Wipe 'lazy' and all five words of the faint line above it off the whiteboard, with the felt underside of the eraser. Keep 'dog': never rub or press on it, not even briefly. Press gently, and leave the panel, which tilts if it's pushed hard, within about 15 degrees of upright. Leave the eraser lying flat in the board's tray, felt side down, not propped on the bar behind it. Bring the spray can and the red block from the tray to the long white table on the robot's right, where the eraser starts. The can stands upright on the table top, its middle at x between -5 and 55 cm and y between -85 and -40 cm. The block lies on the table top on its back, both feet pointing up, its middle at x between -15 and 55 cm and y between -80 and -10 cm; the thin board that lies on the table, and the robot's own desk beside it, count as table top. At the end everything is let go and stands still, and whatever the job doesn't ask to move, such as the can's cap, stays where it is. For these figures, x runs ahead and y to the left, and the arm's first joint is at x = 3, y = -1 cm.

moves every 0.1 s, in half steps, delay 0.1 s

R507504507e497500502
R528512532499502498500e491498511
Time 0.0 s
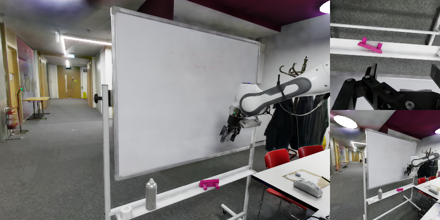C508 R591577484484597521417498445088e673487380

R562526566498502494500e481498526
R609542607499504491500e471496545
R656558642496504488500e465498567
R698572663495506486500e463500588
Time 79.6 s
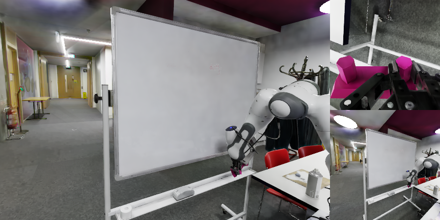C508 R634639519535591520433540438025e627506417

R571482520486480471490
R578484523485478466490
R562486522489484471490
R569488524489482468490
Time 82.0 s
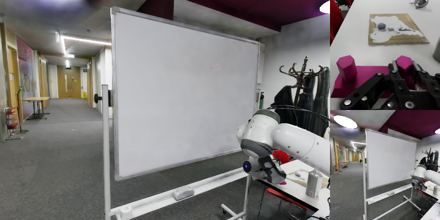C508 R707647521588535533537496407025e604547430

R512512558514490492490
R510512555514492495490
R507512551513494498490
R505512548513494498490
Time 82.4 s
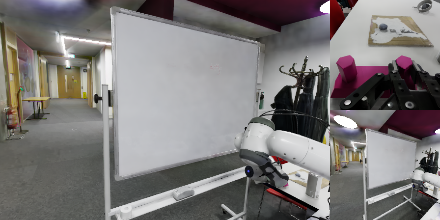C508 R710651523588532535539495408025e603555431

R504510546513494498490
R502512543512494499490
R500514542512494499490
R499518540510494500490
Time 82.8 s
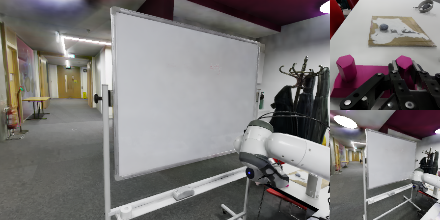C508 R712652524588531536539496408025e603558432

R496516540510494500490
R495512538508494501490
R491512536508494501490
R490510534508494501490
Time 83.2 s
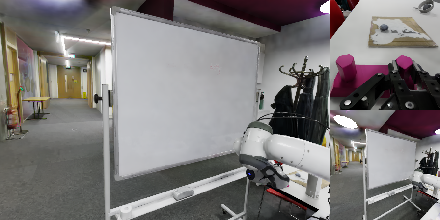C508 R713653524588530536539497408025e603560433

R490510534508494501490
R489508533507494503490
R491508531506494501490
R490506524506496501490
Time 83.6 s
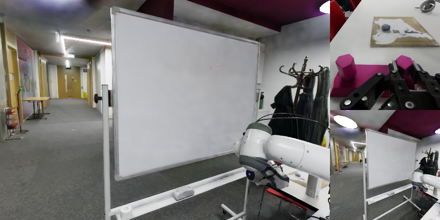C508 R712653526588529537539498408025e603561433

R493506517
R493506510
R493506507
R493506507502498503540
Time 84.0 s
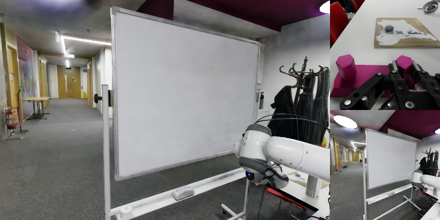C508 R712653528588529538540499409025e603563433

R493506507502498503540
R493506507502498503540
R498496504503500500537
R501490502504502499528
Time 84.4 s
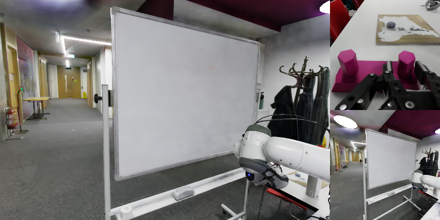C508 R711655529587530539542499409052e603564434

R503488500502502499519
R502488499502502499509
R502488499
R502490499
